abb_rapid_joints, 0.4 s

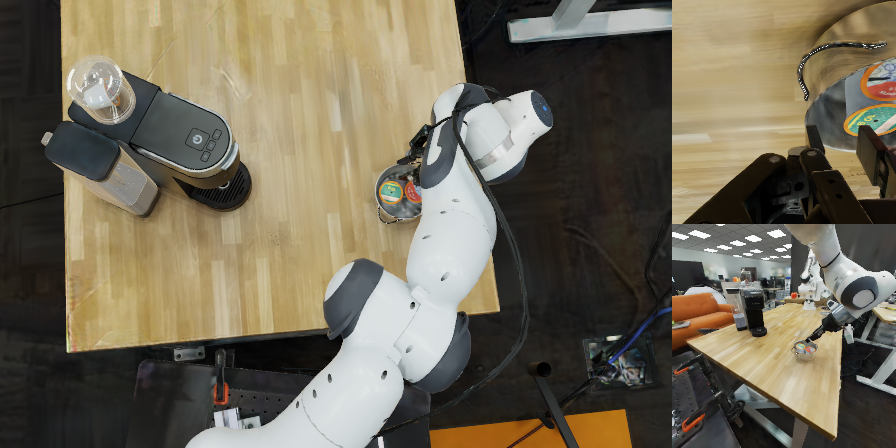R joints -37 62 13 -66 17 101 -134, 620 -199 80, -13 60 -79, -99 -16 5, 30. Camera 192 -96 1471, 21 2 -98, 10 -100 0
MoveAbsJ [-36.7,61.8,13.2,-66.4,16.8,101.2,-133.8], vmax, fine, tool0;
g_MoveTo 30.3;

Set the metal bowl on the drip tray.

MoveAbsJ [-37.1,65.3,14.9,-59.7,18.1,97.0,-134.9], vmax, fine, tool0;
